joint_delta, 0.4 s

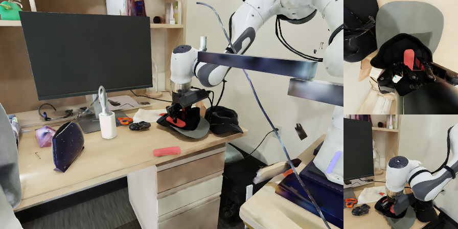R joints -35 47 51 -115 -78 133 73, 602 117 58, 22 -19 -96, 11 98 -17, 46. Camera -75 752 446, 70 -61 -37, -65 -76 0

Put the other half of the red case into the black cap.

R442449572435548521386506
